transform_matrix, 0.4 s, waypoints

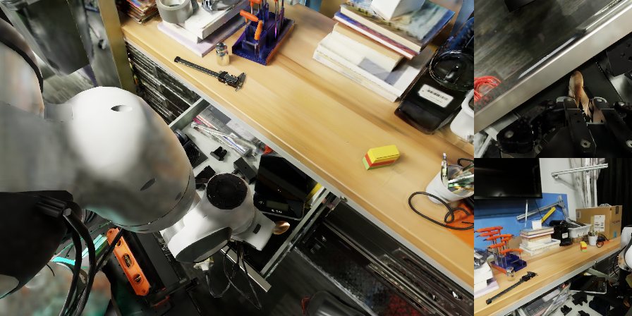R 389 -74 237, 5 -2 -100, 36 93 0, 16. Camera 287 -242 1052, 25 40 -88, 83 -55 -2
matrix: -0.933 0.357 0.048 0.389 0.357 0.934 -0.015 -0.074 -0.050 0.003 -0.999 0.237; gripper: 0.016

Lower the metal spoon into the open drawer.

matrix: -0.933 0.356 0.049 0.389 0.356 0.934 -0.016 -0.074 -0.051 0.003 -0.999 0.238; gripper: 0.003
